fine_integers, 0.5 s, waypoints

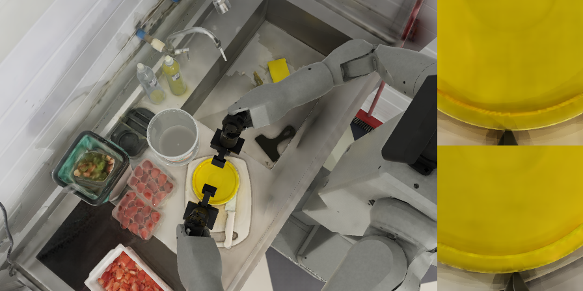R 446 118 217, -8 39 -92, 98 22 1, 0. L 393 301 218, 10 -39 -92, -97 -26 1, 0. Camera 319 330 1499, 12 -18 -98, -82 -58 0
44561,11841,21720,-17523,-21883,-3742,0,39347,30125,21766,22593,-17372,4656,0

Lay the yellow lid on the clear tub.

43898,12452,28307,-17028,-22033,-3620,0,39069,29255,28365,22634,-17238,4950,0
